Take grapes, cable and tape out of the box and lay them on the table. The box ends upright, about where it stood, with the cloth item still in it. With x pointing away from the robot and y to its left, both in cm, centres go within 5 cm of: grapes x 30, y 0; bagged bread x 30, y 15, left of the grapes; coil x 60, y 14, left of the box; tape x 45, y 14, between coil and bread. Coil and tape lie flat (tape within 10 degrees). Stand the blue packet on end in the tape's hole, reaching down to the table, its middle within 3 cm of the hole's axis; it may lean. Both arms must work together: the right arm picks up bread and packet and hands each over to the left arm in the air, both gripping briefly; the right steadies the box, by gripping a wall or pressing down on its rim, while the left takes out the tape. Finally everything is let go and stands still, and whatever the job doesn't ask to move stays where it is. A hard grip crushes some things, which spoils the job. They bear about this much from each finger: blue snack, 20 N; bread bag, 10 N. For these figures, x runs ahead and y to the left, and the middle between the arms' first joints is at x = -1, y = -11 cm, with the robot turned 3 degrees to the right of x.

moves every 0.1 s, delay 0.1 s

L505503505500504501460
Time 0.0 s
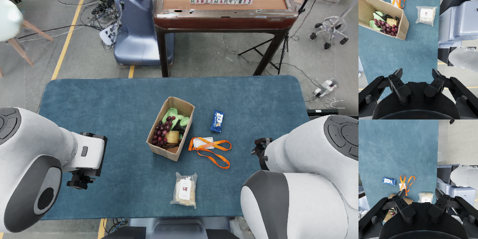C568 R556640266501600500498500400085e551556147 L435640272500600501493501400085e426556154

L511505511499508501460
L519510519499513502461
L523512525498516503470
L515508517499510502480
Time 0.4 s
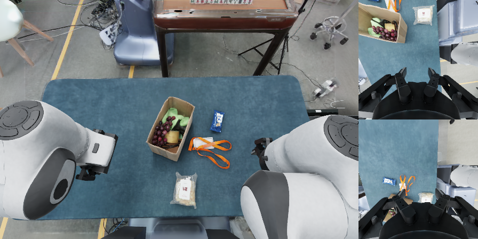C568 R556640266501600500498500400085e551556147 L440643277498600501479500402058e425553160

L515507516499510502490
L517507519500514502500
L518508517499511502500
L518510519498511502500
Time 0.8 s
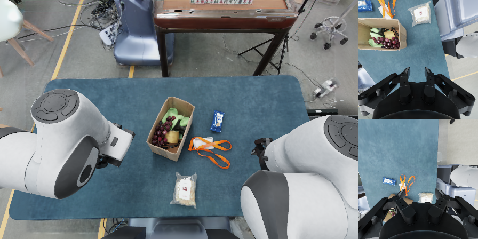C568 R556640266501600500498500400085e551556147 L448646284495600500462498408043e426550171

L517508520499515503500
L517507517500511502500
L518510518499511502500
L517509520499515503500
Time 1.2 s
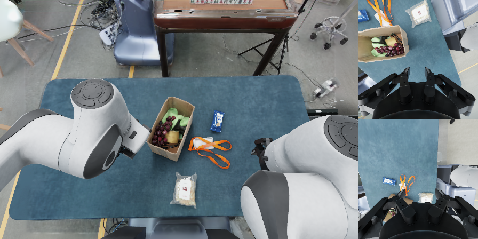C568 R556640266501600500498500400085e551556147 L455650291491600500446495416043e429548182

L517507517499511502500
L519510518499511502500
L517509521499515502500
L516508517499511502500
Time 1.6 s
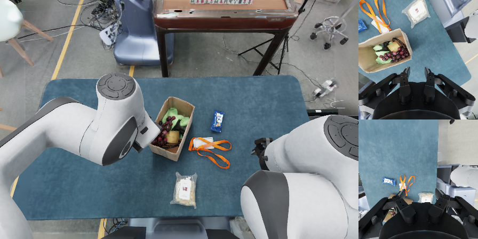C568 R556640266501600500498500400085e551556147 L462653298489599501431493428043e431548192

L519510518498511503500
L518509520499515503500
L517507518499511502500
L518510518499510502500
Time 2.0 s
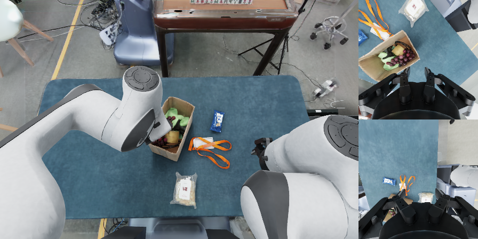C568 R556640266501600500498500400085e551556147 L470657305485599501419489443043e435549203

L517509520499514503500
L518507517499511502500
L519510518499511502500
L517509521499515502500
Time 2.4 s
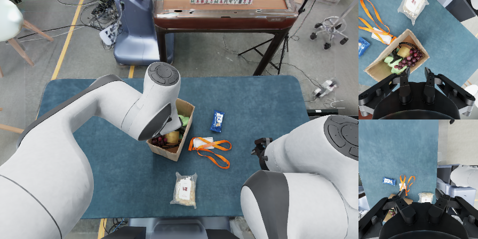C568 R556640266501600500498500400085e551556147 L477661312482598503411485457043e438552212

L517507517499511502500
L518511517499511502500
L517508519499514503500
L517507517499511502500
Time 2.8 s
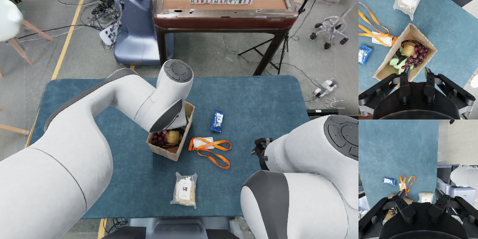C568 R556640266501600500498500400085e551556147 L483665318481598505405483473043e441555219

L515508515499509502500
L511506513499509502500
L512504512499508501500
L511506510499507501500
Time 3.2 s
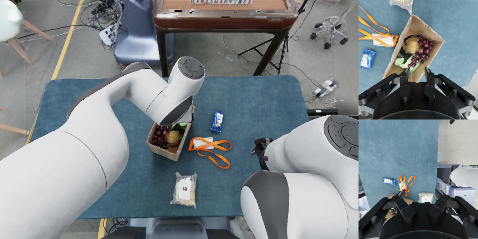C568 R556640266501600500498500400085e551556147 L489667324479598507403480488043e444559226

L507504508500505501500
L505502506500504501500
L506502505500504501500
L506503506499504501500
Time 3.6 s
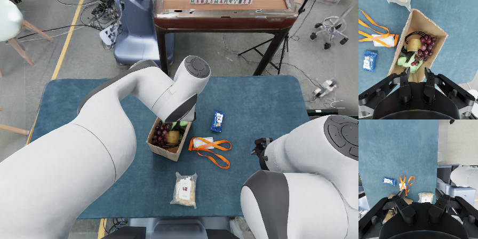C568 R556640266501600500498500400085e551556147 L492669327478597508402479496043e446561230

L506504506499503501500
L505503506499503501500
L504502504
L502500501
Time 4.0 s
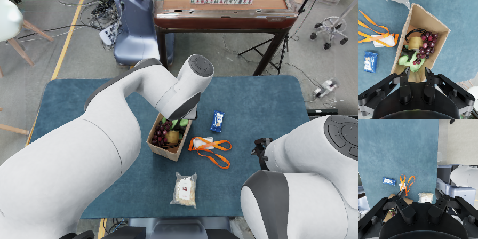C568 R556640266501600500498500400085e551556147 L494670329478597508403478501043e447563232

hold
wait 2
L498511503
L496521505
L494530507
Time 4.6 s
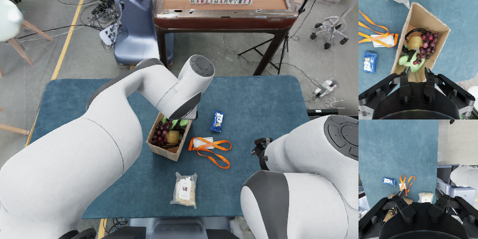C568 R556640266501600500498500400085e551556147 L494672330477597508403477502043e448564233

L494530506
L495524502
L495521500
L495519500
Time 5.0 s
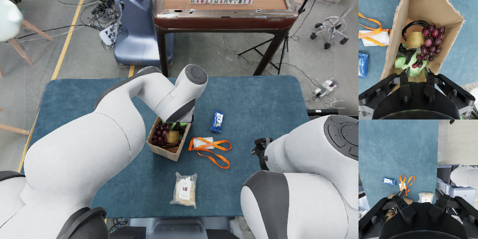C568 R556640266501600500498500400085e551556147 L492684332477597508403477502043e449567238

L494519501
L497512500
L499505499
L501500499501500500460
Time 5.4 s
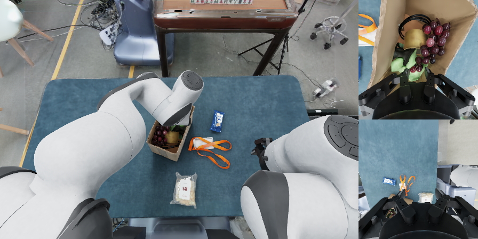C568 R556640266501600500498500400085e551556147 L490690332477597508403477501043e449569240

L500501499501500500460
L500503499501500500460
L499503500500500500469
L500502500500500499473
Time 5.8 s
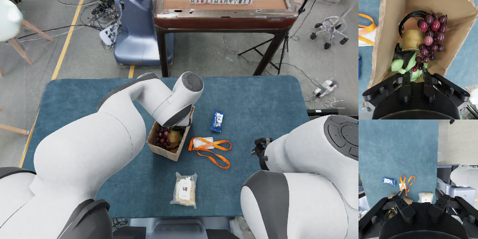C568 R556640266501600500498500400085e551556147 L490690332477597509403477501027e449569240

L500502500500500500473
L500502500500500500473
hold
L503491499
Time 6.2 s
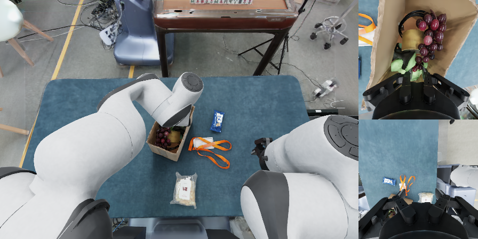C568 R556640266501600500498500400085e551556147 L490690332477597509403477501026e449569239

L506481499
L507469498
L506466497
L503462497
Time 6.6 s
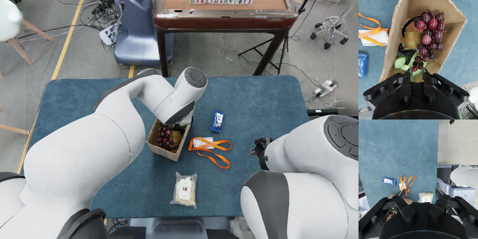C568 R556640266501600500498500400085e551556147 L492682331477597509403477501026e448566236

L502457498
L501460499
L501468499
L500488499
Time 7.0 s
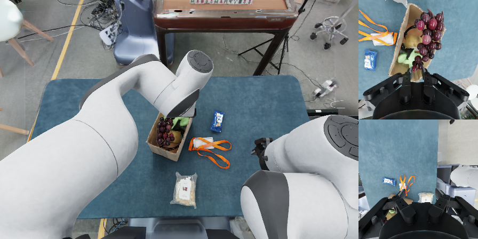C568 R556640266501600500498500400085e551556147 L493667331477597509403477501025e447562231

L500498499
hold
hold
hold
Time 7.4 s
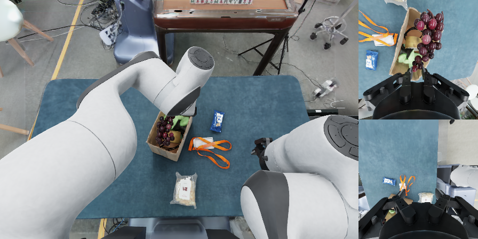C568 R556640266501600500498500400085e551556147 L493664330477597509403477501025e446561230

hold
L495499490
L491499480
R497502506500501502460 L486499469
R493504512501502504460 L485499466
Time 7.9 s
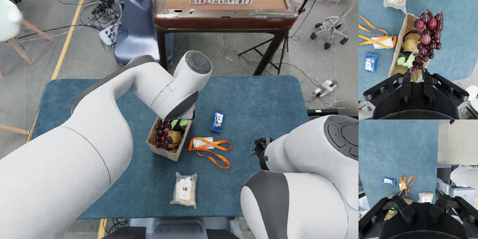C568 R556640266500600500497500400083e551555148 L491664325477597508403477501025e445559226

R491506516501503505460 L485500466
R488508521501503506468 L486501467
R485508526502504508479 L486500467
R484510530502505509488 L485500466500499500490
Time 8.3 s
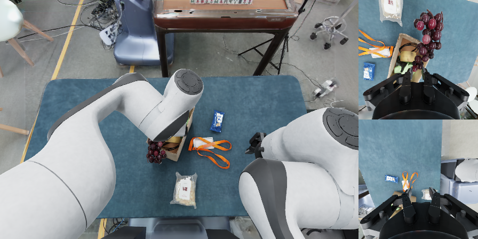C568 R552642273493600503493502400047e552553154 L484664312477597508403477502025e441553215

R490507518501503505500 L490500479
R489506518501503505500 L491500479
R485506523502504507500 L489501475
R482511532502505510500 L484500464
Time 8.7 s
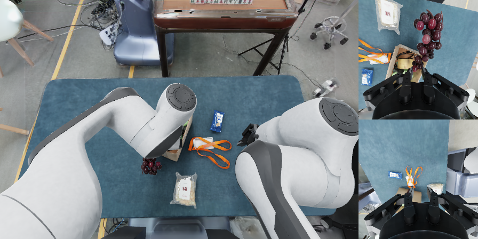C568 R547645282484598506486504401040e554550163 L480664302477597508403477501025e438550206

R490509521501503506500 L489498476
R490506519502503506500 L491501479
R486505522503504508500 L490505475500499500490
R482511531503505510500 L485505465
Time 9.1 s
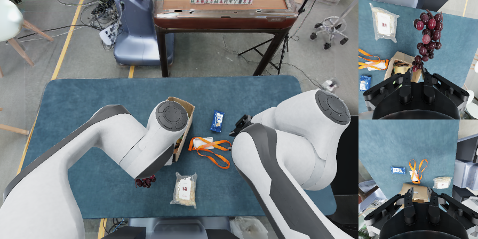C568 R542648292474596510480505402040e555548173 L475664291477597508403477500025e435548195

R490510521501502505500 L490501477
R489506520501502505500 L493511485
R485505524502505508500 L494524486
R482511533502506510500 L490532480
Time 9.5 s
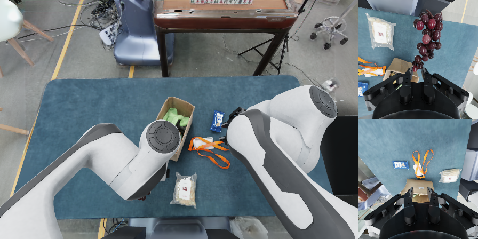C568 R537651301465593514474505404040e555548183 L471667282477597508403477500025e432548188

R483515533502504509500 L493533489
R483509531503504509500 L498532498
R483508530503505510500 L500536504
R490507518502503506500 L500524502
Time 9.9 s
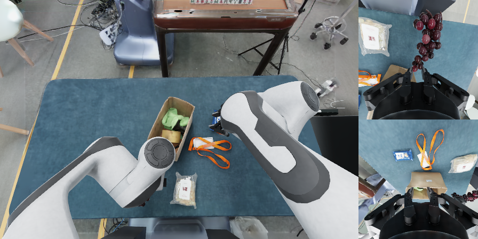C568 R531656313456588520467504406040e553548194 L468679278477597508403477500025e434548191

R489508520502503506500 L500522502
R486506525502504507500 L500526503
R482510533503505509500 L500539502
R490510521501503505500 L500526503
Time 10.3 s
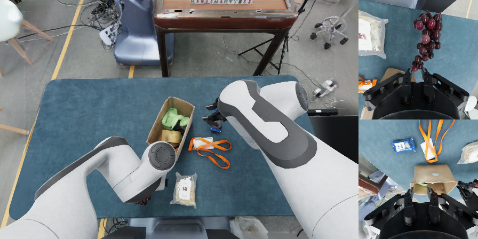C568 R525658321448582525461503408040e552550203 L468690278476597509403476500025e437549201

R490506517502503505500 L500514504
R489503517502503506500 L500509503
R487507522502503507500 L499517499
R491510519501502505500 L500516501
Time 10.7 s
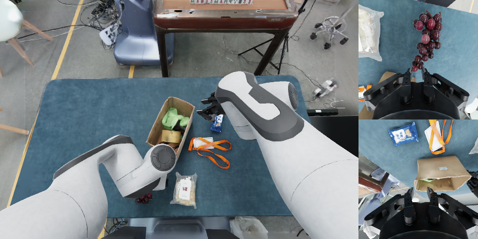C568 R520662331442576530455502411040e550553212 L468700279477597508403477500025e439552211

R494504513502502504500 L500509503
R494501510501502503500 L500508502
R495502508501501503500 L500509501
R495504509 L500509501
